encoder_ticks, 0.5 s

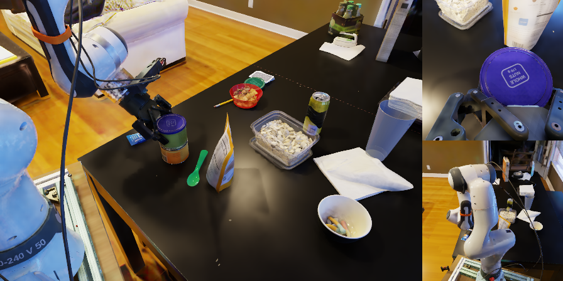R joints 39 21 9 -142 -72 128 -22, 372 206 97, 48 -52 -70, -73 -68 1, 84. Camera 149 -391 623, 38 64 -67, 85 -52 -1
2487,2283,2150,433,1234,3506,1799,84

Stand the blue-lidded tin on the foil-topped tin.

2488,2307,2146,452,1229,3513,1805,43
